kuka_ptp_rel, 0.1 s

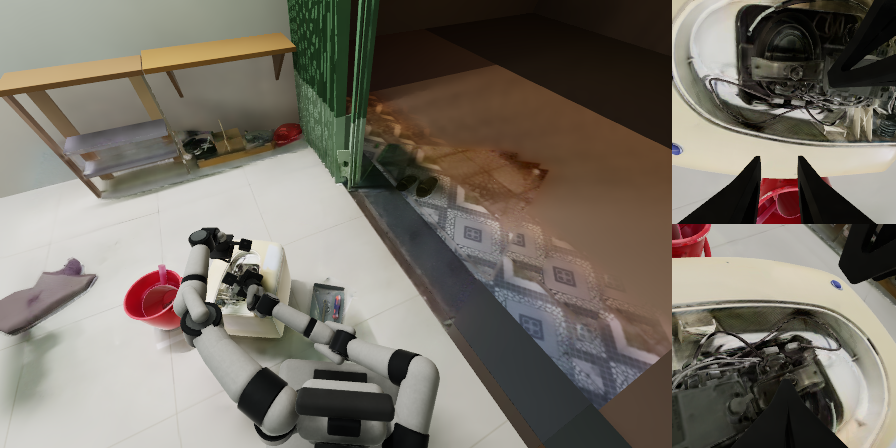R joints -14 -43 -63 -58 -21 44 -1, 432 422 365, 58 67 -46, 80 -39 45, 0. L joints -84 53 -77 -46 9 -12 -80, 476 469 431, 0 0 -100, -100 -9 0, 23. Camera -55 24 1347, 63 3 -78, 7 -100 2

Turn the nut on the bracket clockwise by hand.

R: PTP_REL {A1 -0.46, A2 1.74, A3 -0.68, A4 -4.68, A5 0.62, A6 2.80, A7 -0.48}
R: GRIP(40.9)
L: GRIP(23.6)
